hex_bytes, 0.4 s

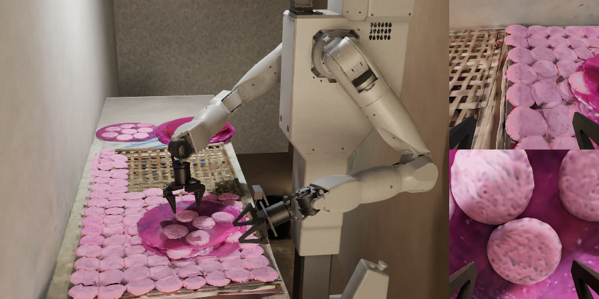R -133 825 1677, 10 98 -14, -88 2 -47, 88. L 43 730 1334, -91 38 -14, -15 0 99, 89. Camera 909, 0 34 94, 100 0 0

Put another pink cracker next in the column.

7FB81582B7F77FD800000800800800800800800027
